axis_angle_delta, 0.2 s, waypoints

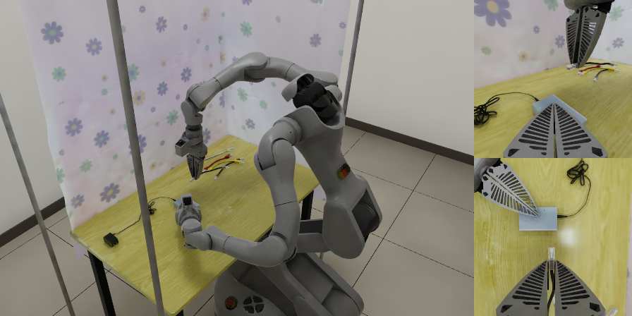R 450 80 101, 0 3 -100, 100 -7 0, 11. L 415 195 39, 69 -63 -35, -68 -74 0, 0. Camera -584 1223 1241, 48 -67 -56, -82 -58 0

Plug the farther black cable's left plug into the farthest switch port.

right position: -0.3 0.2 -3.1; rotation: 0.54 -0.67 -0.51 0.8; gripper: 0.0
left position: -0.3 0.4 -0.9; rotation: 0.67 0.68 0.32 1.3
